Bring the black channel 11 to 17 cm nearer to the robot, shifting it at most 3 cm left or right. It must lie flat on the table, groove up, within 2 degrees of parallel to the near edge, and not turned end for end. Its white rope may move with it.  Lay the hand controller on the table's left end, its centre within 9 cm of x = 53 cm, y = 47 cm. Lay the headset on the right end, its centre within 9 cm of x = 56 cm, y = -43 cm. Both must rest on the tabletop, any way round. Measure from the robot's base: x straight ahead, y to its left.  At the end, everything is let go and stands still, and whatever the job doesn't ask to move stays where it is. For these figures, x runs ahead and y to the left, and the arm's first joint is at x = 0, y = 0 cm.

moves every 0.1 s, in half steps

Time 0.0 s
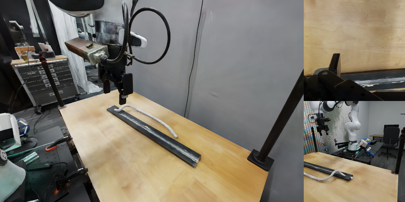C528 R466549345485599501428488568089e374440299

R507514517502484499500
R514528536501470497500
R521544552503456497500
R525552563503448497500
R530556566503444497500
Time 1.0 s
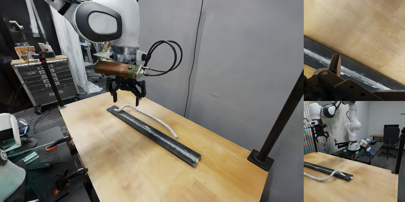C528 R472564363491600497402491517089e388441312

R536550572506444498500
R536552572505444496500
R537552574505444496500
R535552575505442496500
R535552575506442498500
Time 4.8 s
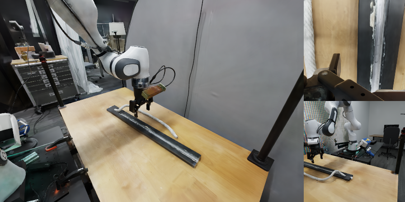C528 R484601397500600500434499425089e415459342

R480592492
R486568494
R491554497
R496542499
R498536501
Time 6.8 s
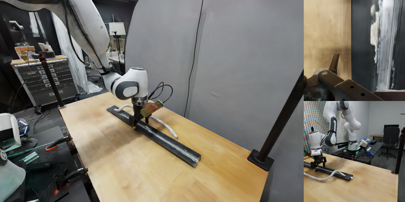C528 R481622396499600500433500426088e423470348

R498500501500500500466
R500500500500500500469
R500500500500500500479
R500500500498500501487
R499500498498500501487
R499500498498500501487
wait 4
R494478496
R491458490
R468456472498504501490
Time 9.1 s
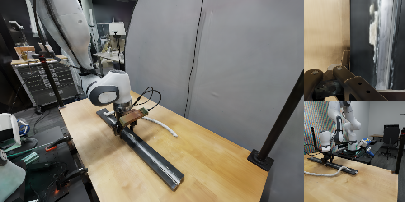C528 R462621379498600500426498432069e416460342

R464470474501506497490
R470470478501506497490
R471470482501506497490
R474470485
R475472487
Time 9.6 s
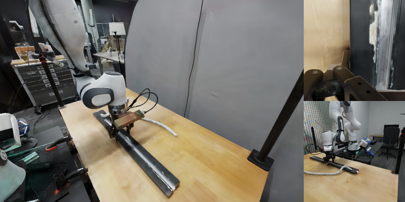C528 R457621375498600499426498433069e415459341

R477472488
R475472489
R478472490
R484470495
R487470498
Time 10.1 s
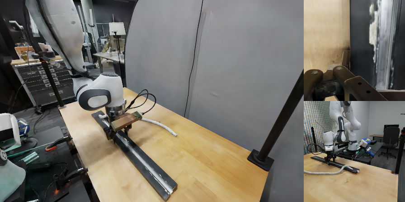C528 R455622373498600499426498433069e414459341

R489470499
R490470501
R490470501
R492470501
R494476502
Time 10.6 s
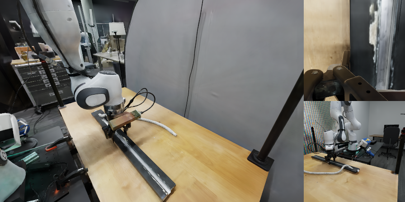C528 R454620373499600500425499434069e413457340

R496484501
R498494501
hold
R502506499
R504506499
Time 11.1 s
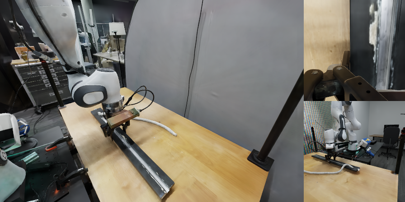C528 R454617374500600501424500435069e411455338

R504506499
R504512499
R504518499
R504520499
R506526500
R507528502
R510526505
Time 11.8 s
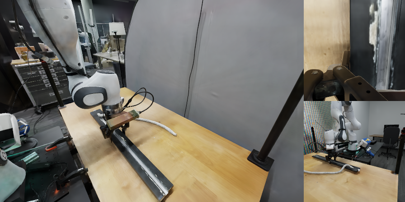C528 R452619373499600500424499435069e411456339

R513522506
R513518508
R513514508
R513512508
R513510508
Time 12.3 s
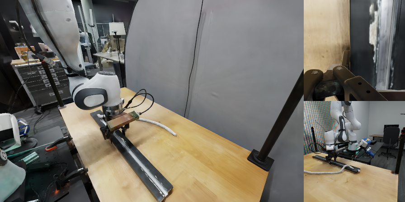C528 R452620372498600499424498435069e412457340

R513510508
R513510506
R510508505
R505506503
hold
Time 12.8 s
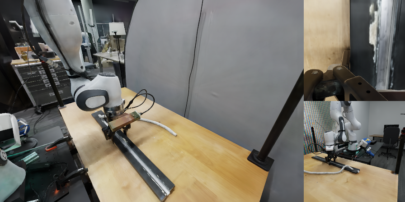C528 R454622373500600500424500434069e414458341

hold
hold
hold
hold
hold
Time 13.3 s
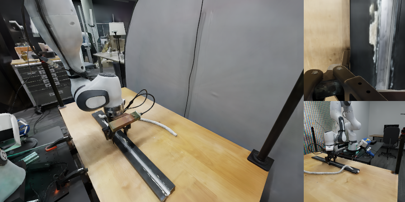C528 R454622373500600500424500435069e414459341

hold
R497498499500500500521
R497498499500500500521
R497498499500500500521
R497498499498500501512
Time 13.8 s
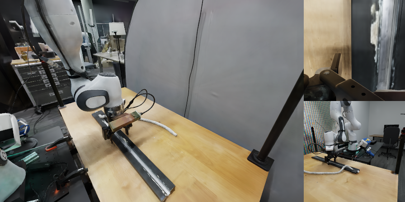C528 R455622374500600500424500435088e414459341

R497498497
R495498497
R495500497
R495500497
R495500497
R497500497
R496500495
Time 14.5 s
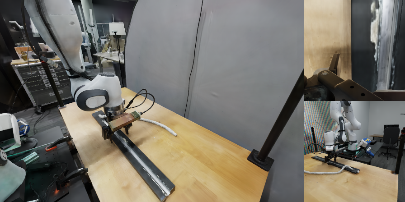C528 R454622374500600500424500435089e413458341

R499500496
R497472497
R497444499
R475406508
R453378517
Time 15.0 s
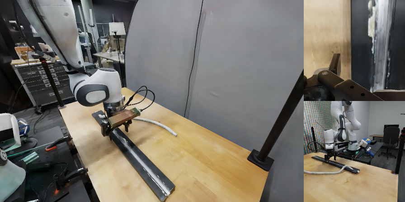C528 R454615374499600499424498435089e409454338

R435376519
R426386518
R422406513501498496500
R423422508
R421438509496500495500
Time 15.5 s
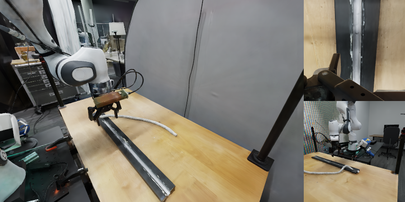C528 R441597379500600498425499434089e392444325

R419446509496500493500
R416452514494498494500
R413458516493498492500
R411462518493498492500
R411464518493498492500
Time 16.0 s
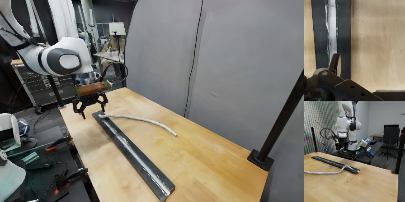C528 R426590381504600492425498434089e383441317

R411466518493498492500
R412466520493498492500
R412466520493498492500
R412466520493498492500
R412468520493496492500
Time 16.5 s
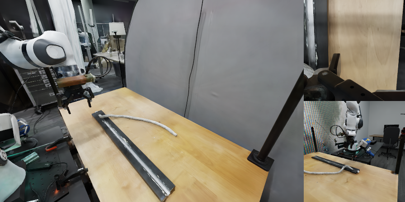C528 R407584384510598485426497433089e374440311

R413468522493498492500
R409470525493498492500
R408470528494498494500
R404474527494498496500
R399476526492498496500
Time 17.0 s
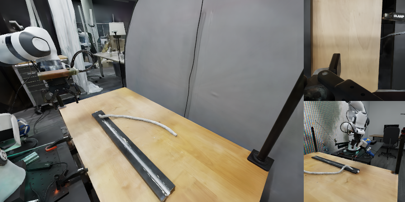C528 R393579385517597481427499431089e370440307

R396480523493500498500
R393482520491500499500
R390488519491500499500
R387494515489500499500
R385500514490500501500
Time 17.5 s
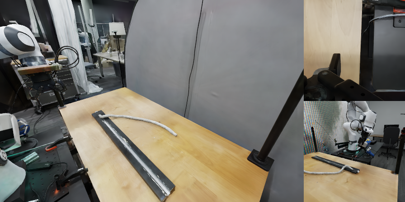C528 R375575386524594476428501431089e367440308

R382506511488500502500
R381510509488500502494
R380514505486500502494
R377518502486500502494
R376520500487500504500
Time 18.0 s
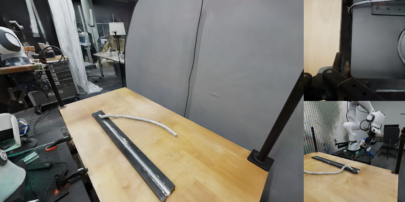C528 R360575385529591472429501430083e366440313

R375522496487500504500
R377524491485500505500
R404522495487502506500
R410522495487502506495
R417520497489502506495
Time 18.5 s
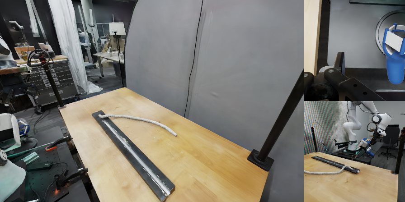C528 R344578382532589467429500429079e365442322

R417520497489500506500
R428516498491500505500
R435516500491500505500
R441514500491500505500
R446514503493498504500
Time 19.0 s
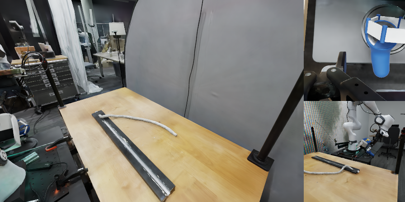C528 R336579380533587464429498430077e365443328

R448512502494498506500
R451512503494498506500
R453512503494498506500
R454512502495498504500
R454510502495498504500
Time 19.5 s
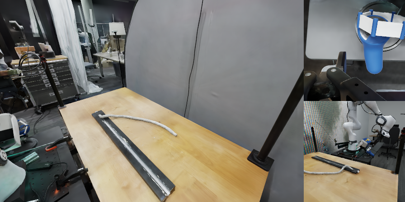C528 R333580380534587463429498430077e365444331

R461510502496498506500
R466508505496500506500
R470508505496500506500
R471506507496500506500
R471506507496498508500
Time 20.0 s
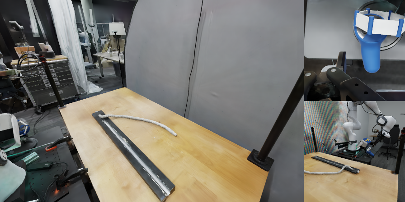C528 R331580379534586463429498430077e364444332

R473508507496498508500
R476506504496498506500
R482506504497500505500
R490504501
hold
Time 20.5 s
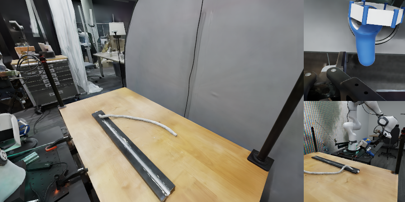C528 R328581380533586462429495429077e364445335

hold
hold
hold
hold
hold
R503522497497496503494
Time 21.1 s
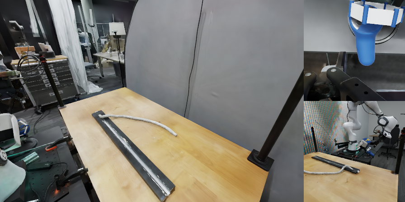C528 R328581380532586461429495430077e365446336

R508544498495492504494
R511570496491490505492
R516590497491486505500
R523600493491488505500
R525602488493488504500
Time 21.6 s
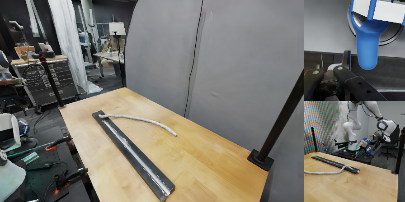C528 R329592379532585459433490427068e365449344

R527596481494492502500
R529588474498494501500
R526572477
R523558480
R515538487503498497494
